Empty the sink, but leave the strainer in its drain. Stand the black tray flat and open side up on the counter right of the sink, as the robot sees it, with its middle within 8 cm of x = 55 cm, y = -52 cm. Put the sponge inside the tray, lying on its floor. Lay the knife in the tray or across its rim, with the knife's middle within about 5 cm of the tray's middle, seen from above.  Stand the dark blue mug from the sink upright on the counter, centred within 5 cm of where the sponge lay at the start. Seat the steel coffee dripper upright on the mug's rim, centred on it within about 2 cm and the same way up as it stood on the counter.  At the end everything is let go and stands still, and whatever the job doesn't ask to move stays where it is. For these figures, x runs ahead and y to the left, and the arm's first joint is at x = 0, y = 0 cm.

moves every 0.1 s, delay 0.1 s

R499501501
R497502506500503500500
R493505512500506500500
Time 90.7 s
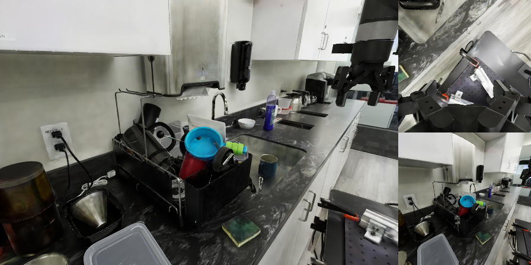C520 R609530382501600499600499507085

R487509520501510500500
R481514529501514500500
R475520537501518500500
R470526544502521500500
R465532550502525500500
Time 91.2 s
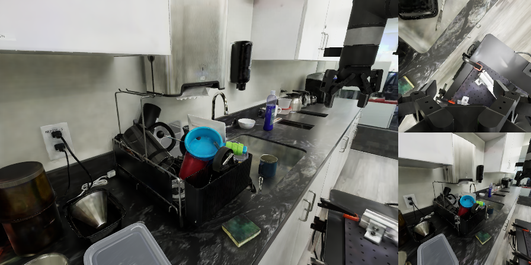C520 R605533389501600500600499496085

R460539554502528500500
R455546557502531500500
R451553559503533501500
R448561559503535501500
R445569557503537501500
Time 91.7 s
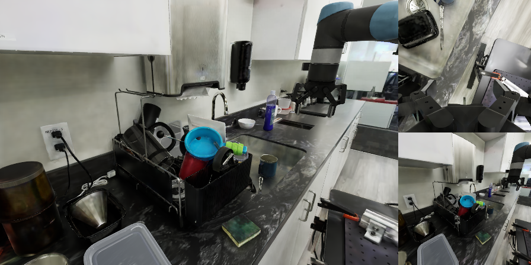C520 R593544406501600502594500467085

R444576554503538501500
R443582550503539502500
R443588546503539502500
R444592540503539503500
R446596534502538503500
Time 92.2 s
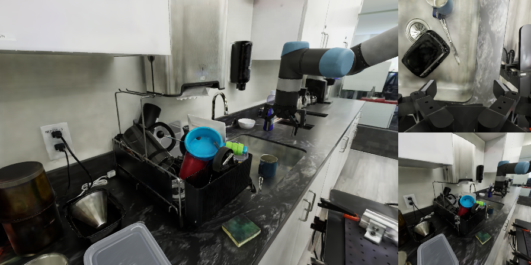C520 R576567422501600506574503433085

R449597528502537503500
R453597521502536503500
R457596516502534503500
R462592510502532503500
R467587506502530503500
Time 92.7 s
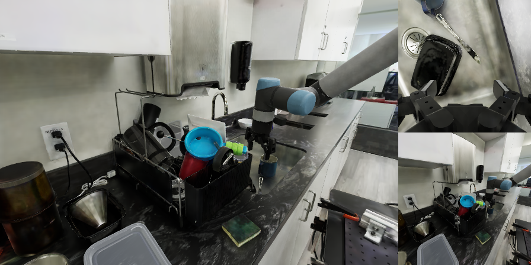C520 R561595431500600508543507410085

R472580502502527503500
R476572499501524503500
R481562497501520502500
R485550496501516502500
R490537496500511501500
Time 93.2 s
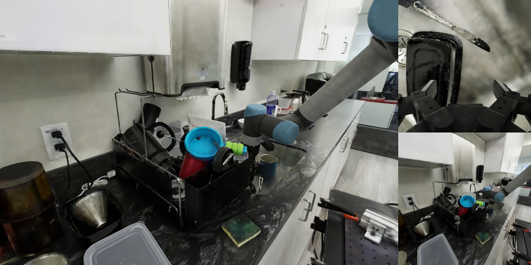C520 R553618432499599510516510402085

R494524497500507501500
R497514497500504500500
R499508498
R499505498
R500504498
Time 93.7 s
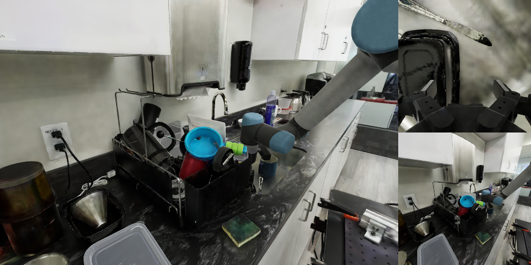C520 R551625432499599511508511401085

R500503498
R500502499
hold
hold
hold
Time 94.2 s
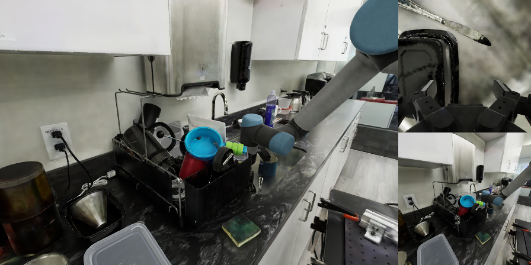C520 R551626431499599511508511401085

hold
R500505499500500500465
R500511499500501500465
R500517498500501500465
R500521498
R499523497500502500477
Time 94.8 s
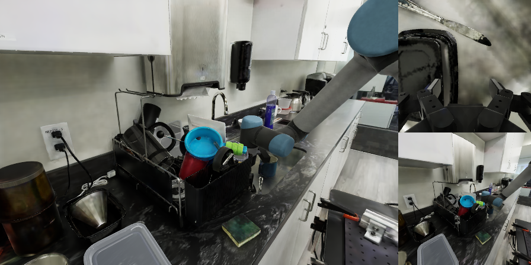C520 R551628431499599511508511401065

R499520498500501500492
R499520498
R500521499
R500522499
R500523500
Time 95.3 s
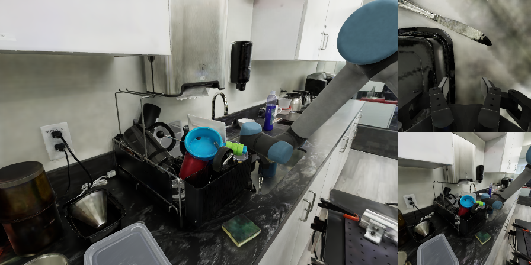C520 R551634431500599511507511401050

R500519500
R499516506
R499512511
R499509513
R499506517500499500500
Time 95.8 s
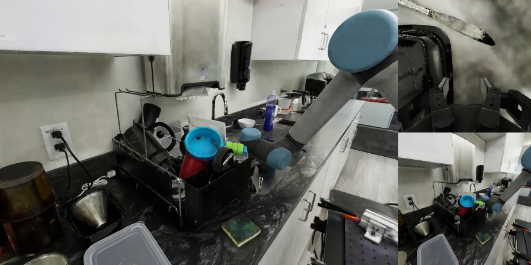C520 R550640431500599511507511401050

R498504520500497500500
R498502522500496500500
R501502523501492500500
R505501523502489501500
R508501522503486501500
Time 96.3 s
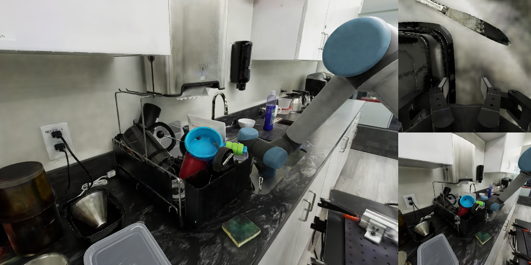C520 R549641437499599511511511401050

R511501522503484501500
R513501521504483501500
R514502520504482501500
R515502520505482501500
R515503520505481502500
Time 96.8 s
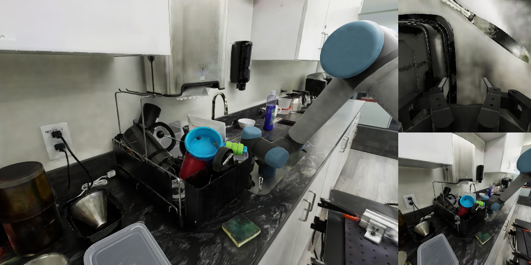C520 R552641443496599514527515405050

R515503520505481502500
R515503520506481503500
R515503520506482503500
R515503520506482503500
R514503520506482504500
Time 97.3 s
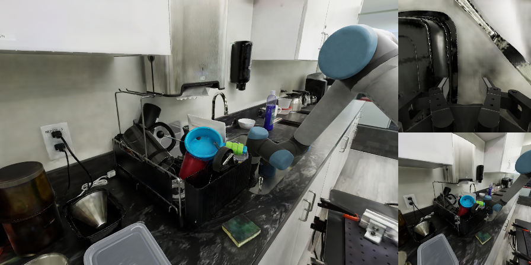C520 R557642450490598519546522414050

R513502520506482504500
R510502516505486504500
R509502515505487504500
R509502513505488504500
R509502512504488504500
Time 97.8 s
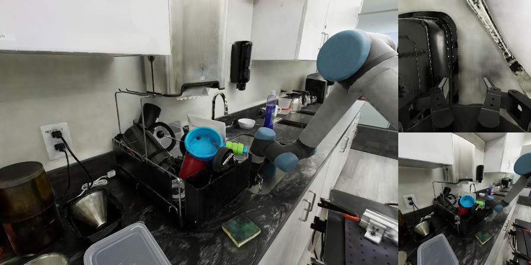C520 R559642455483596522558528423050

R509502512504489504500
R509502512504489503500
R509502511504490503500
R508502510503491503500
R507502508502493502500
